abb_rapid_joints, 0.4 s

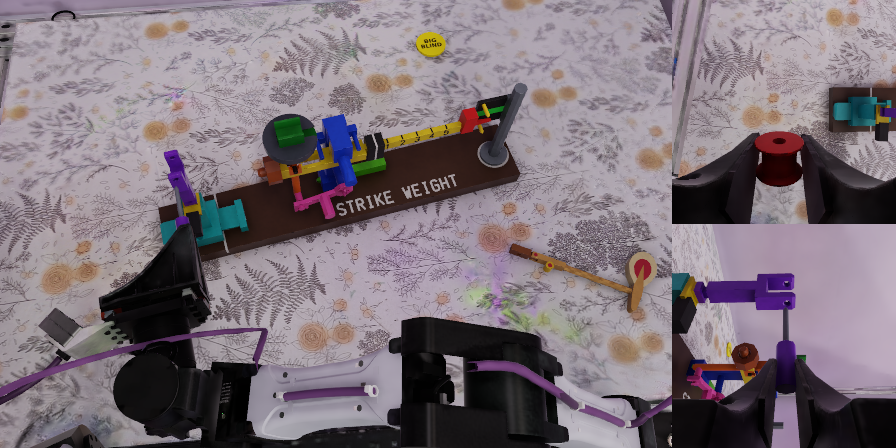R joints 83 131 87 44 72 -90, 235 174 189, 98 19 0, 0 0 100, 14. L joints 20 64 78 -58 13 1, 274 373 282, 75 5 -66, 19 -97 15, 29. Camera -47 19 813, 42 -2 -91, -7 -100 -1
T_ROB_R: MoveAbsJ [82.6,131.0,87.2,43.9,71.7,-90.1], vmax, fine, tool0;
T_ROB_R: g_MoveTo 14.4;
T_ROB_L: MoveAbsJ [20.3,64.1,78.3,-57.6,12.5,0.6], vmax, fine, tool0;
T_ROB_L: g_MoveTo 28.9;

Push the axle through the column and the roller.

T_ROB_R: g_MoveTo 0.0;
T_ROB_L: MoveAbsJ [-10.8,84.9,97.1,-70.4,-8.9,-23.3], vmax, fine, tool0;
T_ROB_L: g_MoveTo 0.0;
